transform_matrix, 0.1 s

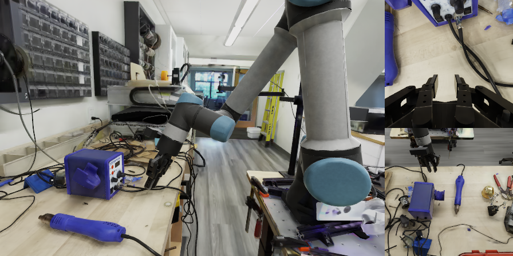R 514 17 70, 38 18 -91, -22 -93 -28, 27. Camera 369 570 362, 4 -98 -19, -100 -5 4
matrix: 0.898 -0.223 0.379 0.514 -0.309 -0.933 0.184 0.017 0.312 -0.283 -0.907 0.070; gripper: 0.027

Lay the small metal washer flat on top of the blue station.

matrix: 0.972 -0.201 0.118 0.477 -0.210 -0.976 0.066 0.022 0.102 -0.088 -0.991 0.063
